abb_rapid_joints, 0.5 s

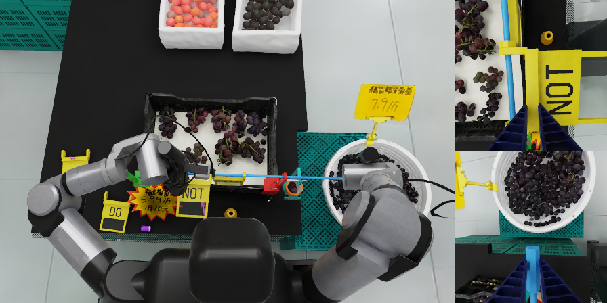R joints 14 -168 20 -123 -149 15 3, 322 -440 317, 20 -32 -93, -98 2 -21, 17. L joints -73 67 -47 -122 96 86 109, 307 107 314, -1 -28 -96, -100 4 0, 16. Camera 79 -8 1394, 29 -1 -96, 1 -100 2
T_ROB_R: MoveAbsJ [14.3,-168.0,20.3,-123.2,-148.6,15.2,3.5], vmax, fine, tool0;
T_ROB_R: g_MoveTo 16.9;
T_ROB_L: MoveAbsJ [-72.5,66.5,-46.9,-121.8,96.1,86.1,108.8], vmax, fine, tool0;
T_ROB_L: g_MoveTo 15.6;

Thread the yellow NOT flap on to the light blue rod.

T_ROB_R: g_MoveTo 0.0;
T_ROB_L: MoveAbsJ [-73.1,65.4,-47.4,-122.1,95.4,86.1,107.6], vmax, fine, tool0;
T_ROB_L: g_MoveTo 0.0;
